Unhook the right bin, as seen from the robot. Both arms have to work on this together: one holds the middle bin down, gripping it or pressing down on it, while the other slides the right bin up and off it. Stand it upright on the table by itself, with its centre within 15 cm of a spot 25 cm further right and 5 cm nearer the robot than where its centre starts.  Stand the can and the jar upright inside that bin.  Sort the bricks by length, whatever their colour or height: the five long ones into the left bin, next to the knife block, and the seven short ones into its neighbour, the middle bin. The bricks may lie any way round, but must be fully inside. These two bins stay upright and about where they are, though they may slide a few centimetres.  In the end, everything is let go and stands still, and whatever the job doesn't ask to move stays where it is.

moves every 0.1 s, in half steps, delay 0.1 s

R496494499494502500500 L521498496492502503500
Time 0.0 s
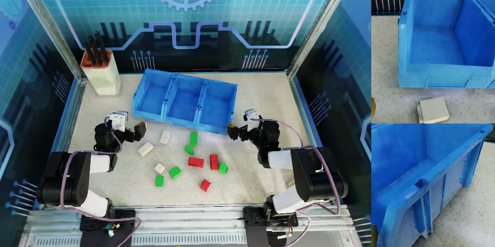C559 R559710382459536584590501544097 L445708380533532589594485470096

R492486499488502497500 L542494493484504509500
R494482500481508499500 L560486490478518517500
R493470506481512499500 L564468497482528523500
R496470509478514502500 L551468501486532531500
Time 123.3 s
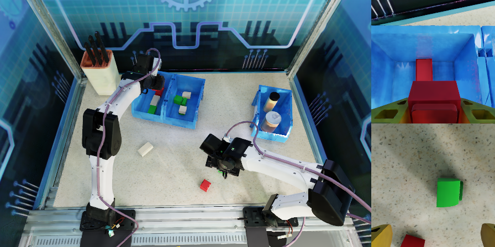C559 R537713330502597525596505473074 L469698427518573566597497477031

R535514488500504485500 L486508535513498505490
R535512488500504485500 L486504535513498505490
R537510489500504485500 L486504535511498504490
R537510489500504485500 L486504535512498503490
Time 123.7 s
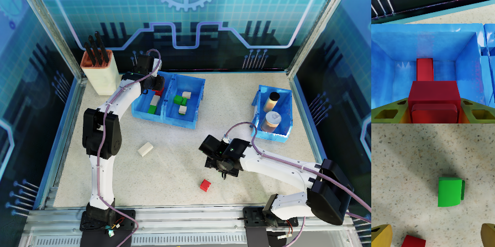C559 R537714330502597525596505472074 L469699427517573566597498477031

R532508491498504488500 L489502532512498503490
R522502494499502491500 L494490526513498501490
R517500494499500493500 L502482518511500500490
R516498493 L504482510507500499490
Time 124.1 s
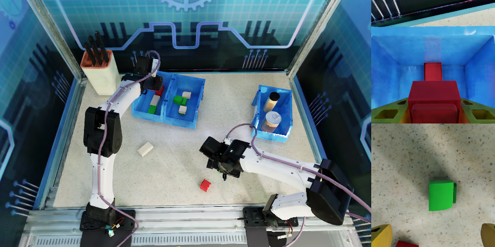C559 R539715330506596526596502471074 L466701431516571569598500478031

R512500492 L505488504
R507498494 L504492501
R503498497 L504492501
L504492501
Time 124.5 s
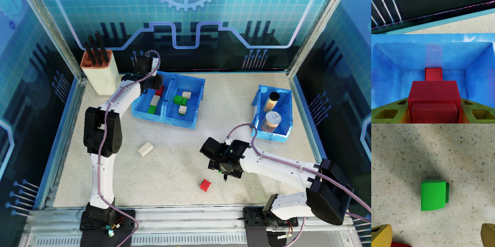C559 R541715329508597525596499471074 L467700431516570570598500478031

L504492501
hold
L501502496
L501504496
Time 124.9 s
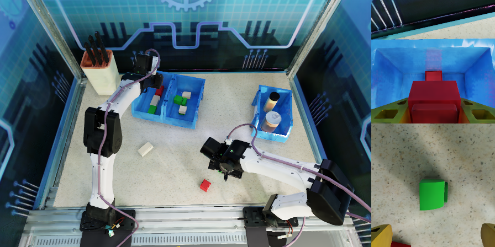C559 R541715329508597525596499471074 L467699432516569571598500478031

L500504496
L499504497
L499504497
L500504496
L500504496
L500504496
L499504497
R496524516500504504500 L503520514495500502490
R496550533503506508500 L505536530492500503490
R495568535501506507500 L508554540497500503490
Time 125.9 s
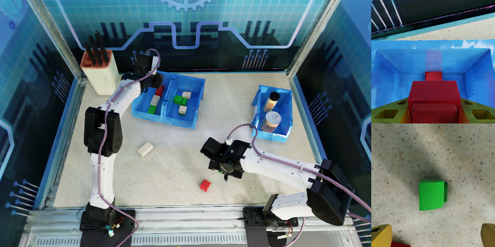C559 R542717329508597525595499470074 L467699435516569571597500478031

R491576533501502507500 L506570533499500502490
R485568526500498506500 L505576519
R485558522501498507500 L506566522
R486546520500498506500 L504560517
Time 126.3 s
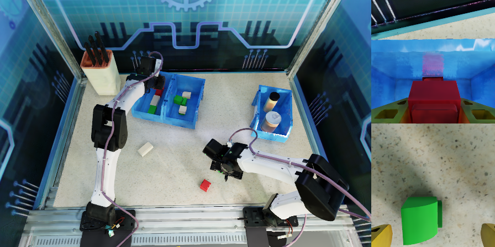C559 R544727331510597524595498468074 L468710438515571569597500478031

R488542515 L503562514502498501490
R491530512 L500556511
R491522507499500504500 L501550509
R491516507499500504460 L501534507502500501514
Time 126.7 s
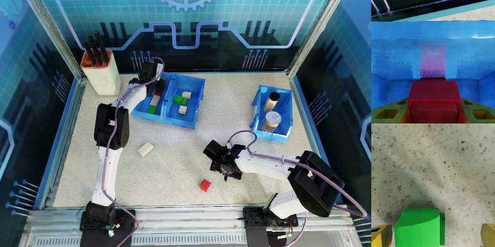C559 R545731332510597524595498469074 L468718439515571568598501478031

R489514506499500504460 L500524504502500501513
R489514506499500504460 L499520502502500501512
R491514507497500503465 L500522500
R490510503497498501469 L496496488
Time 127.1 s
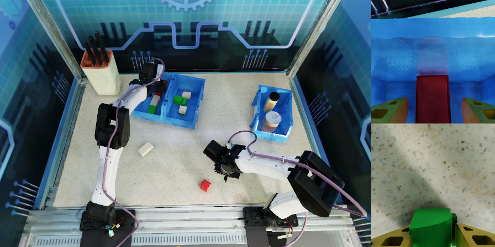C559 R544731332510597524595498469032 L469718440515570570598501478043

R490504498498496499470 L493470475497500501500
R493482501496500500470 L489444463
R496462505494502500490 L488410454
R487448523494502498490 L487390441502502501500
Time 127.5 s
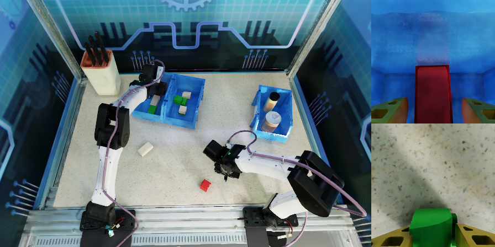C559 R544729333509597523595498469032 L468718436514573567598501478043

R483444536496500494490 L487386435503502499500
R480444546501498492490 L485406425496506500500
R481446548506496491490 L484432416488510504500
R479444552510494491490 L485452408483516506500
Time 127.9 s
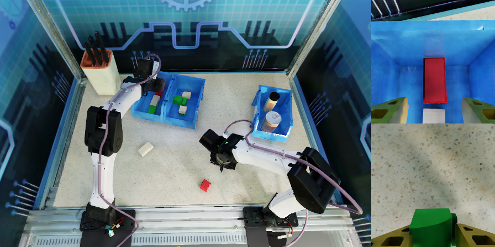C559 R538721340507597525595501469032 L466703429515572568598501478043

R478442560516494493490 L485460402479520509500
R474444565516494491490 L487462398481522510511
R475446568516494491490 L487460398484524509511
R473448569518494492490 L484466395484524509521
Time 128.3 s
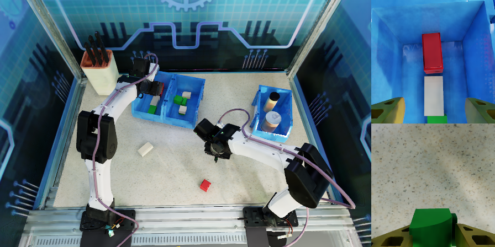C559 R531713350506594532596504473032 L464699417515578561596504471053

R474450569518494492490 L484470395482524508516
R474452569518496492490 L485480393482524508513
R473452573518496492490 L483488392482524508505
R470454574520496493490 L484494388480524507500
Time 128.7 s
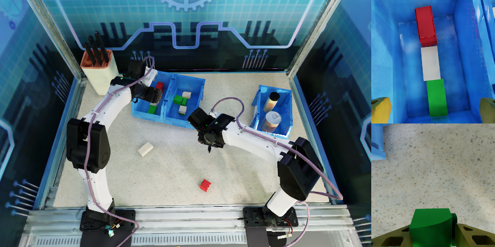C559 R525707360504591540597506476032 L461696404516583554593506463073

R470454576520496493490 L485496391481524505500
R467456577522496494490 L485500393483524506500
R466456581522498494490 L485504391483526506500
R465458583524498494490 L485508391481526505500
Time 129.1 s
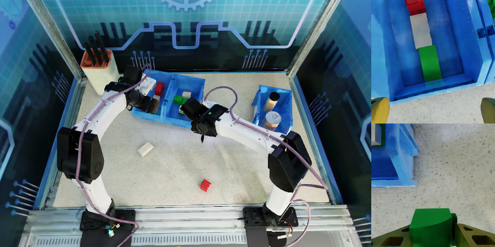C559 R518701370503588548598508480032 L459697391517587546589507454073

R464460585524498494490 L487510392481526503500
R463462587526498495490 L489516392481524503500
R459460591527500498490 L489520392481524503500
R458462595529500498490 L493522394481526503500
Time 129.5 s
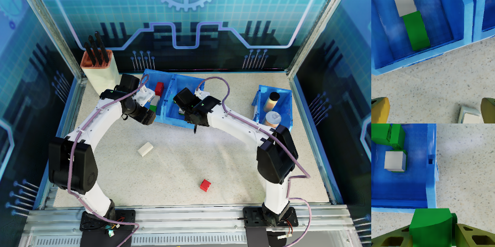C559 R512698381504584555598507483032 L457700379517591538584506446073

R456464601528500500490 L495524395480526503500
R451468597528500500490 L495528403481526503500
R446472593528498500490 L495532410484526502500
R448482583528498500490 L496534419487524501500
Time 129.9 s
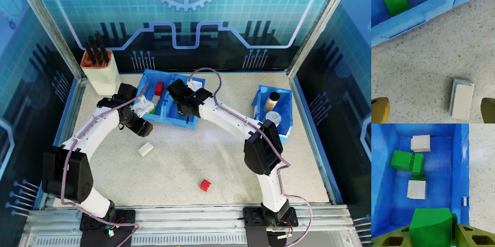C559 R504696394503579562599508485032 L455704368517594530579505439073

R455488575527498502490 L499532426489522500500
R462490562525498503490 L502524441492518499500
R473492552520500504490 L505520450494514498500
R482492545517502505490 L507518460497512497500
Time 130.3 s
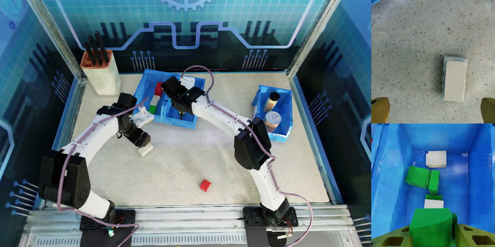C559 R499699400502575566599508489032 L453710360516596523575503434073

R488494540516502504490 L510516463498512495500
R492494538516504504490 L510514470500510496500
R492498536514504503490 L511510472500510494500
R494502532512504503490 L510508474500508494500
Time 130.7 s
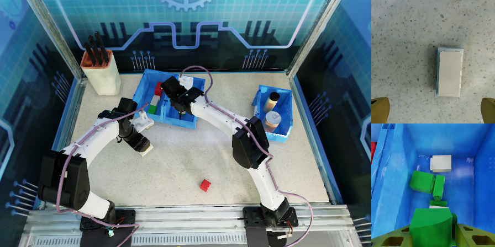C559 R498699402501574568599509489032 L453714357515597520574502433073

R494506530510504502490 L510506474500508494500
R494506530510504502490 L510508474499508493500
R495502528510504502490 L512504475499508493500
R495498528512504503490 L513500477500508494500
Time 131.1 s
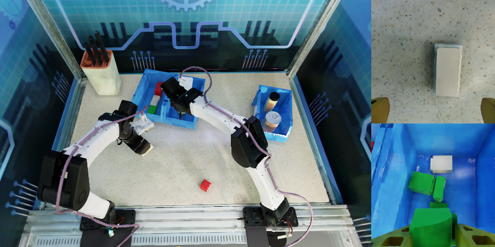C559 R498702403501574567599508489032 L452716356515597520574502433073

R494492526512504503490 L513498479500508494500
R495490524512504503490 L513496479500508494500
R497492523510504502490 L510496480500508494500
R497492523510504502490 L510496480500508494500
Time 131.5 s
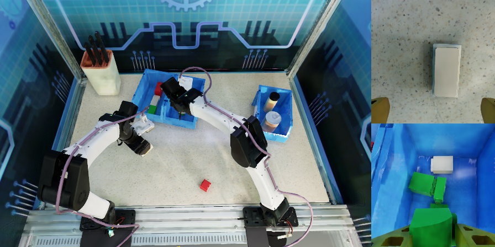C559 R498702404501573568599508489032 L453716355516597520574502432073

R496494520509504504490 L509496482500506496500
R496492516507502503490 L508496490499506497500
R496488509506502502490 L505500493
R498490506 L500502494
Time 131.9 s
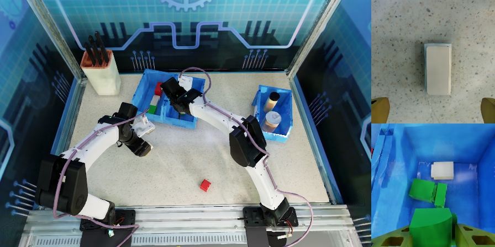C559 R498702406502571570599509488032 L454715354518596520572501430073

R497494503 L498502495
L498502495
L498502495
R501504496 L498502495
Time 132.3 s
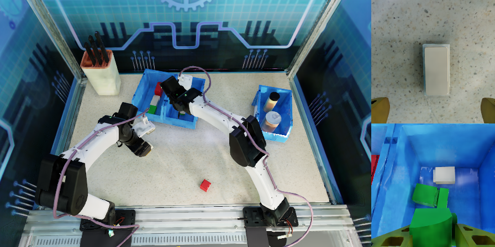C559 R497701407502570571599510488032 L454715354519596520571501430073

R501502496 L497502497
L497502497
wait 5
R497512523500498504490 L504526506
R493522549501498507490 L512550513
R492550553501498507490 L514564514500498500500
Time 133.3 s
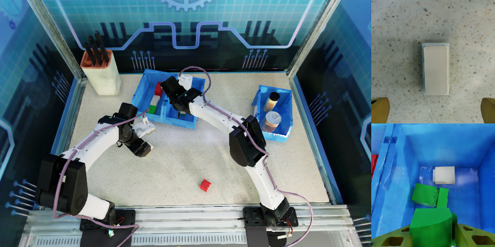C559 R498702409502570571599510487032 L454717353518597518571500430073

R491574544500496504490 L516568524504496501500
R491586522499494504490 L512558529506496500500
R489590513499494504490 L513550533508494501500
R490584509497494503490 L509544532508492501500
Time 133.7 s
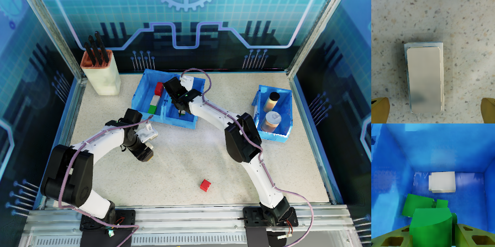C559 R499713414503570571599510486032 L456727352518597515570498428073

R491576512497494501490 L507540525506494500500
R496560509 L504534523506494502500
R497550507 L504532521506494502500
R497536503497496503514 L503526519506494502500
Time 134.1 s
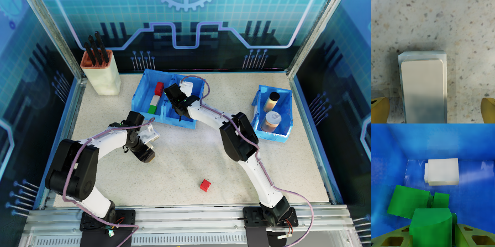C559 R499721415503570571599509487032 L457731353518597515570498428073

R496532500496496500513 L500522515504494501500
R498532495494496500512 L500516515503492503460
R500530496494496500500 L499514514503492503460
R496496479494496498500 L499514514503492503460
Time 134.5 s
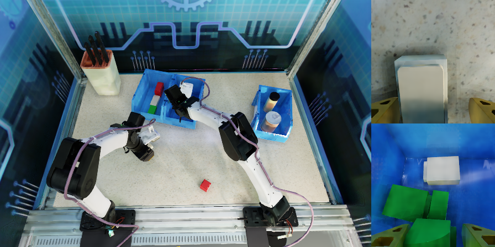C559 R499723415503570571599509487044 L457732353518597516570499429034

R491470464495494496500 L499514513503494503466
R488450450496494494500 L499514513503494503470
R491426442495496496500 L499512513503494503470
R489400435 L499512513503496503470
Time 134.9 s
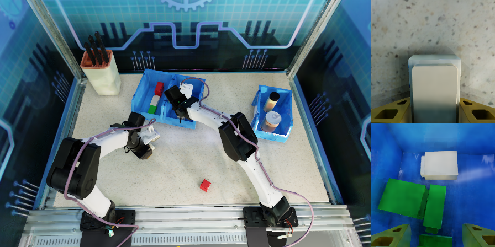C559 R499723412504573569599505488044 L457732354518597516571499430031

R490382434499494502500 L501502513504496500490
R494380433498492506500 L503492514505498498490
R501394427495486502500 L501486509503498499490
R504410420489480500500 L497482503499500502490
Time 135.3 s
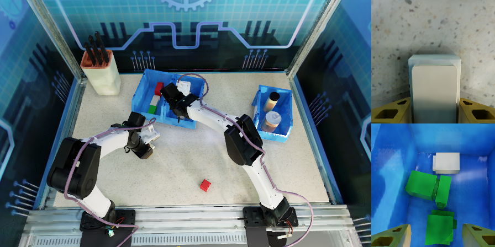C559 R497707406501572570599507492044 L457732354518597517572499430031

R507430408484472498509 L494468504
R508440400483466495509 L490452503499498504490
R512452395483462493513 L487434512499494502490
R512458393483462493509 L482420519502492501490
